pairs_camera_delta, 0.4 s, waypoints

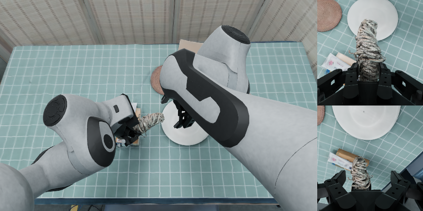R 38 26 702, -37 53 76, 43 83 -37, 85. L -81 75 739, 40 20 89, 40 84 -37, 34. Camera 860, -2 -40 -92

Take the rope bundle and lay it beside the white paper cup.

R: position x=+59 y=+10 z=-19 rotation rx=-0.3 ry=+0.2 rz=-0.4 grip=+1 | L: position x=-111 y=-18 z=+10 rotation rx=+0.2 ry=+0.6 rz=+1.2 grip=-33
